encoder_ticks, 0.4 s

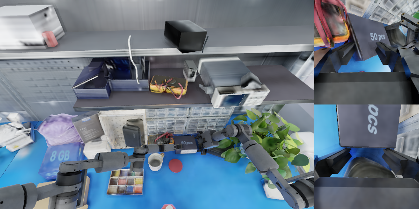R joints 118 -84 -86 -58 24 63 -88, 638 -264 28, 33 24 -91, 94 4 35, 72. L joints 46 112 -16 -14 6 2 -106, 611 -128 53, 43 -62 -65, -28 -78 56, 50. Torso joints 111. Base. Camera 104 4 926, 72 0 -70, -1 -100 -1
3386,1097,1073,1389,2317,2762,1047,72,2570,3317,1864,1886,2119,2071,845,50,111,0,0,2048

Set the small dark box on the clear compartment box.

3380,1102,1076,1333,2313,2811,1064,73,2558,3239,1953,1717,2053,2165,813,50,111,0,0,2048
